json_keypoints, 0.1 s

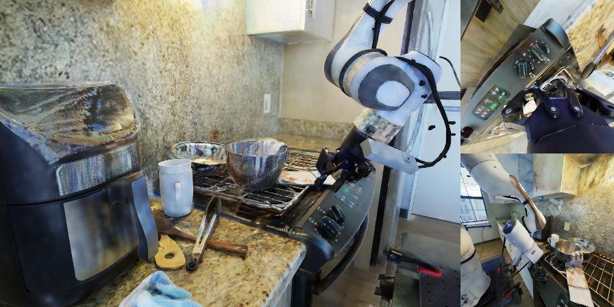R 374 -164 72, 49 -2 -87, 64 68 35, 46. Camera 220 542 335, 52 -82 -25, -84 -54 0
{"arm": {"points": [314.8, -161.5, 176.0, 352.9, -186.0, 60.0, 395.2, -141.0, 83.2]}}

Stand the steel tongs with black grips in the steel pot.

{"arm": {"points": [324.7, -148.9, 185.6, 363.4, -172.8, 69.7, 405.5, -127.9, 93.3]}}
